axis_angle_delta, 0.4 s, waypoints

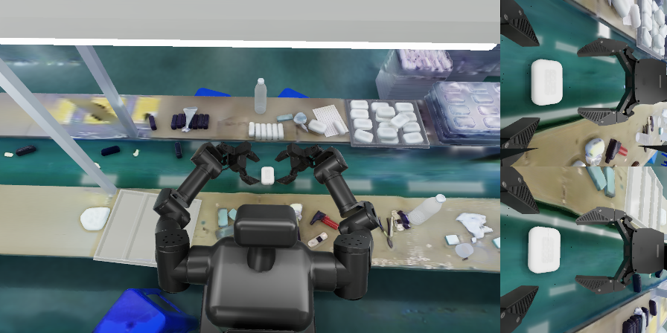R 531 -60 50, -2 70 -71, 100 3 0, 108. L 529 6 47, 3 -70 -71, -100 -3 0, 108. Camera -175 9 1310, 50 3 -86, 4 -100 -1

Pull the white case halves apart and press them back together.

right position: 0.0 -0.7 1.1; rotation: 0.38 0.08 -0.92 0.1
left position: -0.1 0.7 1.2; rotation: -0.84 0.41 0.35 0.2; gripper: 10.8
